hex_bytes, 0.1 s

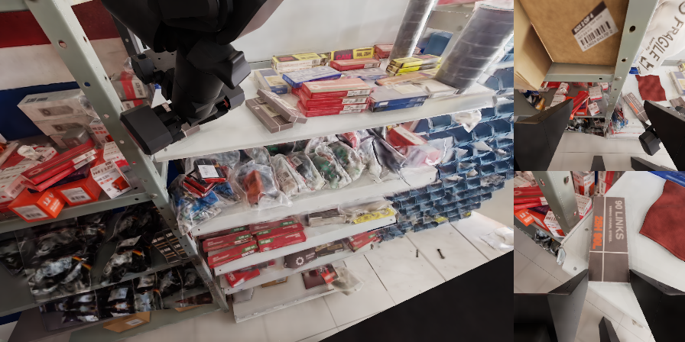R -131 213 321, -43 79 45, 68 -5 73, 44. L -297 -60 236, -19 63 75, 97 -1 25, 86. Camera 232, 0 71 70, 100 0 0

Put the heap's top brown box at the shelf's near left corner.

8008078027F580380A46D800800800800800800000
